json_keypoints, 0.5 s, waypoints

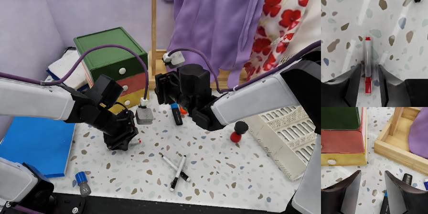R 380 34 120, 82 53 -23, 55 -84 1, 45. L 210 137 22, 19 -50 -85, -93 -36 0, 31. Camera -111 8 568, 66 4 -75, 8 -100 2
{"right": {"points": [282.1, -30.0, 147.2, 362.1, 61.0, 119.4, 397.7, 6.8, 120.2]}, "left": {"points": [186.6, 197.1, 123.7, 185.9, 128.2, 22.2, 233.8, 146.8, 22.2]}}

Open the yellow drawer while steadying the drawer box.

{"right": {"points": [282.3, -30.1, 147.2, 362.5, 60.5, 119.3, 397.7, 6.9, 120.2]}, "left": {"points": [189.0, 194.7, 116.2, 188.8, 126.4, 14.2, 237.1, 145.6, 14.4]}}
